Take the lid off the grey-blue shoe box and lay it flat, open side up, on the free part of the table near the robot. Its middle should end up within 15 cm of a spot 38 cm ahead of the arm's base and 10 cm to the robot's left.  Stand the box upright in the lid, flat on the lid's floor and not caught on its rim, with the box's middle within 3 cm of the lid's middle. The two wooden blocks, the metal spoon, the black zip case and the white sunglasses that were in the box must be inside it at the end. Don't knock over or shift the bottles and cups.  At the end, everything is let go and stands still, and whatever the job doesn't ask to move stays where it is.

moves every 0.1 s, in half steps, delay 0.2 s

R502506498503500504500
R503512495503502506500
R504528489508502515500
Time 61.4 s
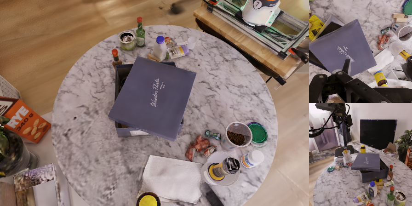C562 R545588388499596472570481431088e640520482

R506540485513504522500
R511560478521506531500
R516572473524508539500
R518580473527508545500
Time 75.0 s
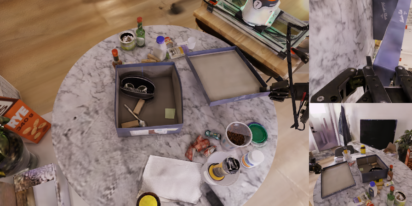C562 R613687360409535522465407507027e630567399

R496504503509500519490
R497500505507500519490
R495498505507502517490
R495498505507502517490
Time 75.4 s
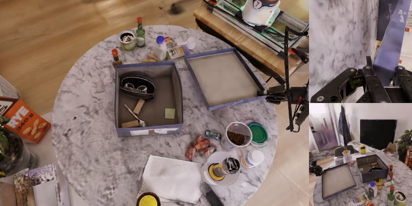C562 R614694360409534523465406501027e631573397

R493500505507502517490
R493494507505500519490
R495494507505500519490
R495494507503500518490
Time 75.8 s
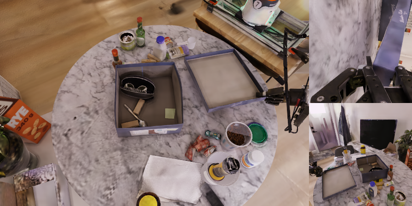C562 R614696360409534523465406499027e632575396

R495488507503502518490
R495484507503502518490
R495482507503502518490
R495480507503502518490
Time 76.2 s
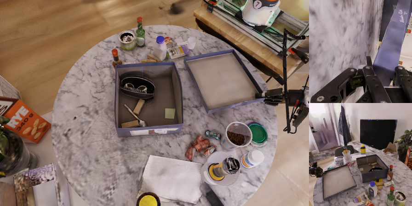C562 R614698360409534523465406499027e632577395

R495480509503502518490
R493480509503502518490
R495484509502502516490
R497488509500502512490
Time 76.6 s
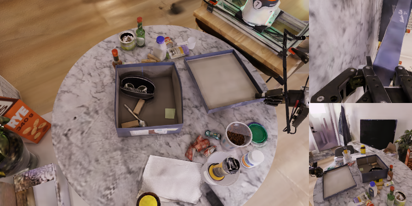C562 R613697360408532523467406498027e633578395

R497492507499502508490
R497494507
R497496505
R499498504
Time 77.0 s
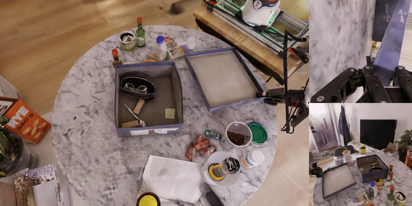C562 R613696360406526523473404497027e635579395

hold
R501500504
R501500504
R501500504
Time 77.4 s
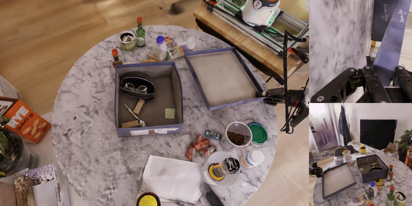C562 R613695360406525523473404498027e635580395

hold
hold
hold
hold
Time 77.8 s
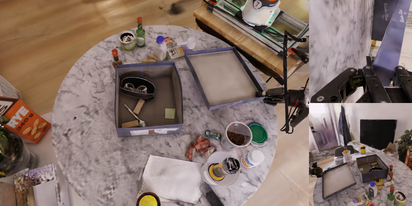C562 R613695360406525524473404498027e635580395

hold
R500502500501500496490
R502504502503500491490
R506512501508500485490
R508518501513498476490
R508522499518496471490
R508520501518496469490
R506512501515496476490
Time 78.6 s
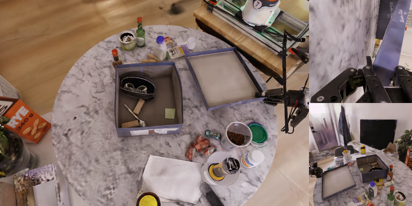C562 R614698361408530525468406496027e633579395

R504508501511494480490
R504510501510494484490
R506512501510494484490
R504508501508494489490
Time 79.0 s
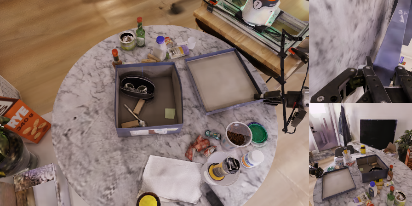C562 R614701361412539527458410491027e629578395

R504508501507494491490
R504508501507496493490
R504506501505496493490
R502506502505496493490
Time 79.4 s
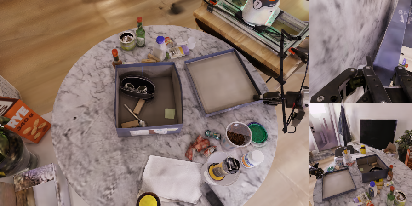C562 R615703361413541528454412489027e629578395

R502504500505496495490
R502504500505496495490
R502504500503496495490
R502504500503496495490
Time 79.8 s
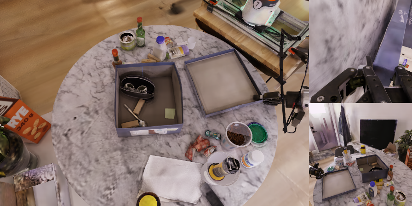C562 R615703361413542528454412489027e628578395

R500502500503496495490
hold
hold
hold
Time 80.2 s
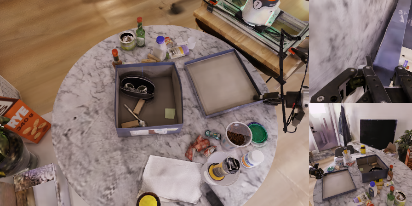C562 R615704361414543528453413487027e628578395

hold
hold
hold
hold
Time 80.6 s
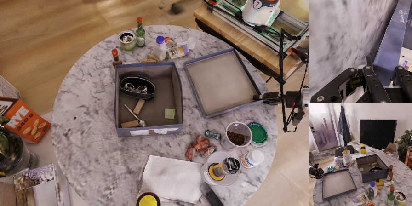C562 R615703361414543527452413486027e628578395

hold
hold
R500498498496500501514
R500496500492502501505
R496492501484506500518
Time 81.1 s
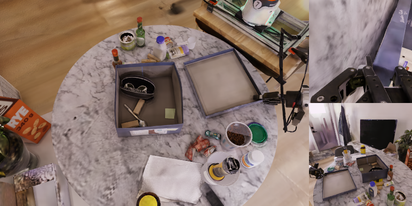C562 R615703361414543527452413486027e628577396

R494486503478512501511
R491484505472514502524
R491482509470516502515
R494486511470516502526
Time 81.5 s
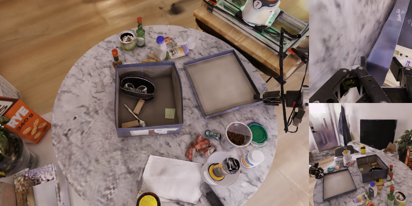C562 R614703360415545527451413492044e627575396

R498488514470516500518
R510492511473514498514
R521496507477512495505
R536498501483510492505
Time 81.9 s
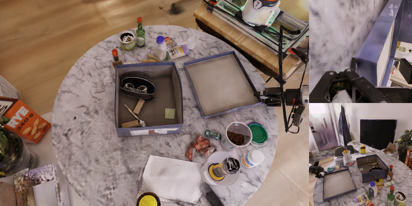C562 R613701361416549525451413505071e625572398

R548500495487510492500
R548484495487508484500
R546468495489508479500
R518438495486512472500
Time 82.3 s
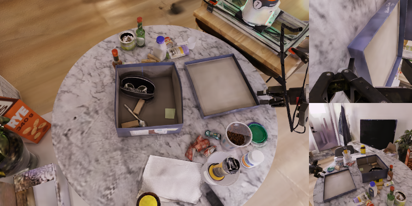C562 R618701360419554523447416512076e624569399

R490412498483514468500
R450416493480518473500
R424430491479520479500
R418450494480522487500
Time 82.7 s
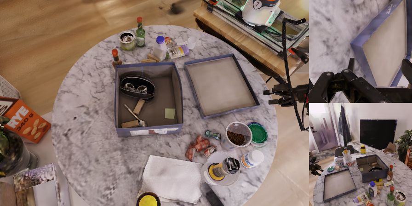C562 R621694357429566522437425520076e621560404

R420470494482524489500
R426480489482524491500
R423484483481526493500
R443490486485520496500
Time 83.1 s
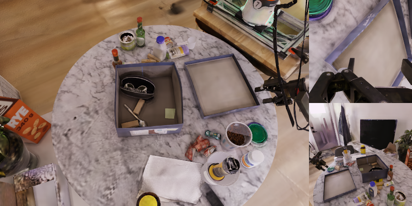C562 R608686354436574520434433533076e613550414

R439490485485522496494
R436488479483524494494
R425486475481528495495
R440488477483524496500
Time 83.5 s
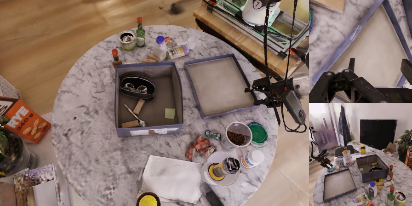C562 R597684352440577520435438543072e609547417

R435488473483526496500
R433490472481526495500
R424488467479530493500
R439492473483526494500
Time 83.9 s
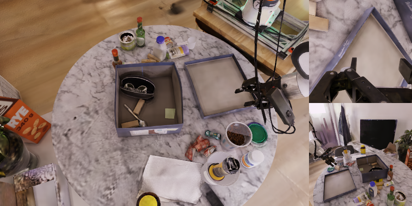C562 R585682349443580519438443554070e606546421

R435490471481526495500
R433492470481528495500
R424490467479530495500
R437492473483526496500
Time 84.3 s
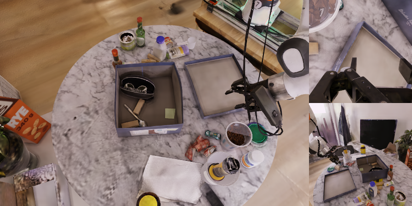C562 R575680346447583518441449563070e603546423

R435494469483526494495
R432496468483528494495
R422494463481530493500
R437500469483526494500
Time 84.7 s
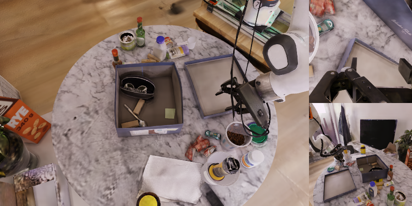C562 R563677342450585516447456573065e599546425

R434504467483526492500
R430510464483526492500
R421510459480530491500
R436516463485526492500
